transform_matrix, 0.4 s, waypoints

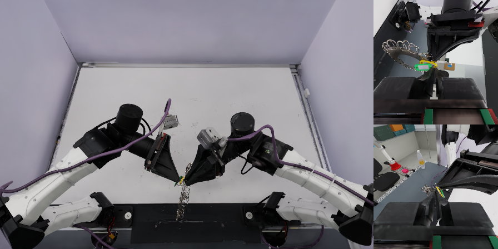R 36 1 321, -51 86 -8, 86 50 -9, 2. L 43 34 330, -34 -91 -25, -21 -18 96, 2. Camera -172 9 946, 52 0 -86, -1 -100 0
right matrix: 0.034 0.861 -0.508 0.036 0.111 0.501 0.858 0.001 0.993 -0.085 -0.079 0.321; gripper: 0.002
left matrix: 0.915 -0.211 -0.344 0.043 -0.383 -0.184 -0.905 0.034 0.128 0.960 -0.249 0.330; gripper: 0.002

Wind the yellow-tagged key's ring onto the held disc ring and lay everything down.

right matrix: 0.021 0.851 -0.525 0.033 0.178 0.514 0.839 0.002 0.984 -0.111 -0.140 0.317; gripper: 0.000
left matrix: 0.911 -0.204 -0.357 0.039 -0.393 -0.177 -0.902 0.037 0.121 0.963 -0.242 0.331; gripper: 0.000
